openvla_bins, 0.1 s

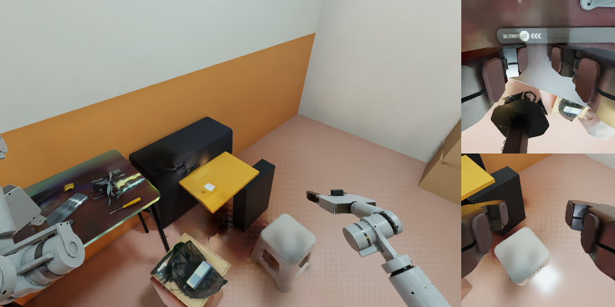R 428 191 1035, 0 1 100, 100 -1 0, 101. L -663 353 775, 0 77 64, 38 -59 71, 48. Base. Camera 779, 0 -77 -64

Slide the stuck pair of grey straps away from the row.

128 128 128 128 128 128 255 129 125 125 128 128 128 107 128 128 128
